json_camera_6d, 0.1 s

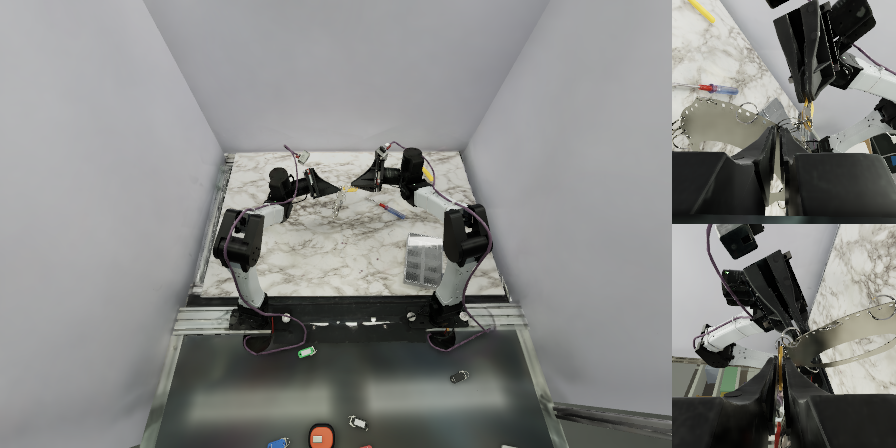R 66 -141 894, -98 -11 14, 10 31 95, 3. L -2 -125 914, 95 -30 13, 15 5 -99, 3. Camera 952, 0 -50 -87
{"right": {"position": [0.066, -0.141, 0.894], "rotation": [0.148, -0.945, 0.292, 0.100, 0.308, 0.946], "gripper": 0.003}, "left": {"position": [-0.002, -0.125, 0.914], "rotation": [-0.284, -0.954, -0.096, 0.148, 0.055, -0.987], "gripper": 0.003}}

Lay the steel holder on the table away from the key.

{"right": {"position": [0.067, -0.140, 0.892], "rotation": [0.144, -0.970, 0.195, 0.117, 0.212, 0.970], "gripper": 0.000}, "left": {"position": [-0.002, -0.125, 0.915], "rotation": [-0.306, -0.952, -0.008, 0.113, -0.028, -0.993], "gripper": 0.000}}
